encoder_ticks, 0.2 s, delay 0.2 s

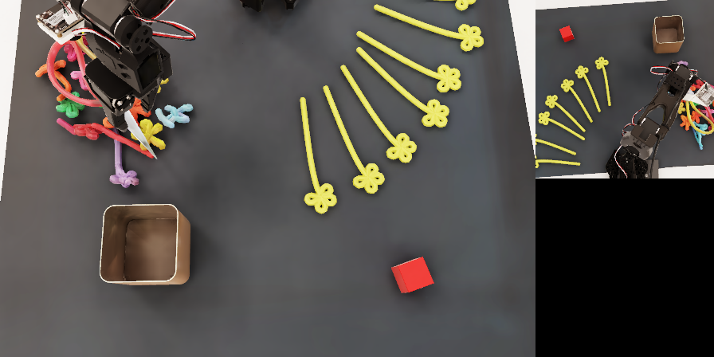R joints 35 10 -2 73 -5, 197 -138 67, 12 -9 -99, -73 67 -15, 26. Camera 385 14 561, -24 -1 -97, -4 100 0
2445,2162,2030,2882,1990,26

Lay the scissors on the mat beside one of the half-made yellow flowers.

2487,2243,1958,2918,1995,25
